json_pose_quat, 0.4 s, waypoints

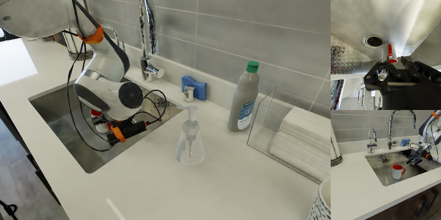R 516 120 -46, 12 71 -69, -97 23 7, 43. Camera 221 -470 463, 58 53 -61, 65 -76 -4
{"arm": {"position": [0.516, 0.120, -0.046], "rotation": [0.290, -0.557, 0.730, 0.268], "gripper": 0.043}}

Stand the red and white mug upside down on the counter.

{"arm": {"position": [0.524, 0.117, -0.077], "rotation": [0.289, -0.561, 0.730, 0.261], "gripper": 0.044}}
